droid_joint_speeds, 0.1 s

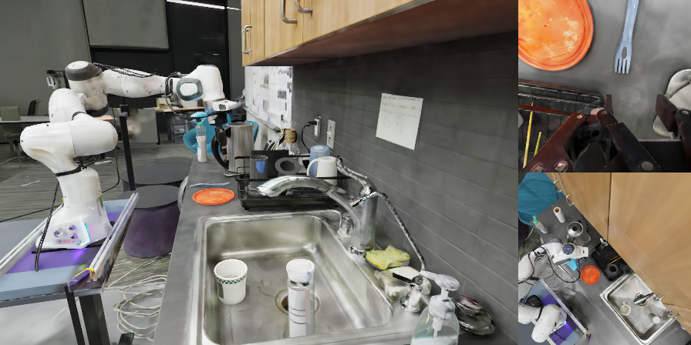R joints -70 -68 77 -128 66 102 -22, 488 195 271, 13 -3 -99, -3 100 -4, 51. Camera 374 -1026 556, 20 93 -30, 98 -21 -1

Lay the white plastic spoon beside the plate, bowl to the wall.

[0.21, -0.11, 0.02, -0.18, 0.17, 0.77, -0.63, 0.43]
